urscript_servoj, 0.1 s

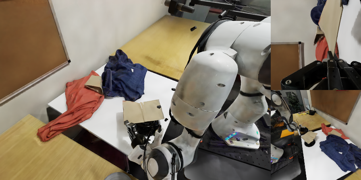R joints 31 48 13 -122 -97 89 76, 512 143 123, 71 -70 -13, -11 8 -99, 0. Camera 408 506 719, 15 -71 -69, -96 -28 8
servoj([0.5342, 0.8411, 0.2307, -2.1254, -1.6847, 1.5580, 1.3285])
rq_move(254)

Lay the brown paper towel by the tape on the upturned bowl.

servoj([0.5492, 0.8807, 0.2343, -2.1141, -1.6761, 1.5340, 1.3690])
rq_move(255)
